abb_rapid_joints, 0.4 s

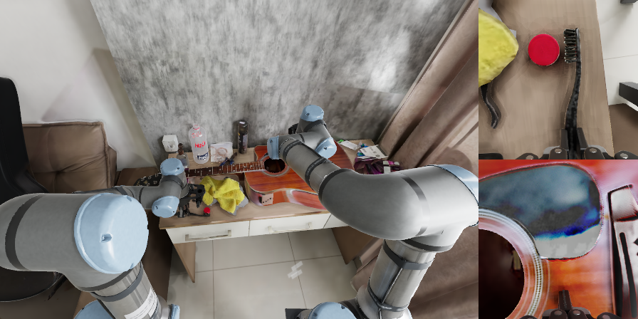R joints -78 -108 -99 -58 89 10, 619 -316 141, 9 1 -100, 3 -100 -1, 0. L joints -90 -100 -128 -41 90 90, 434 168 23, 0 -1 -100, -100 1 0, 11. Camera -86 -65 930, 68 0 -73, 1 -100 0
T_ROB_R: MoveAbsJ [-78.2,-107.7,-98.9,-58.3,89.4,9.7], vmax, fine, tool0;
T_ROB_R: g_MoveTo 0.0;
T_ROB_L: MoveAbsJ [-90.5,-100.5,-128.3,-41.1,90.0,90.0], vmax, fine, tool0;
T_ROB_L: g_MoveTo 11.1;

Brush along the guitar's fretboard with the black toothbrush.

T_ROB_R: MoveAbsJ [-78.2,-107.5,-98.4,-59.1,89.4,9.6], vmax, fine, tool0;
T_ROB_R: g_MoveTo 40.0;
T_ROB_L: MoveAbsJ [-90.4,-101.0,-128.5,-40.5,89.9,90.1], vmax, fine, tool0;
T_ROB_L: g_MoveTo 3.4;
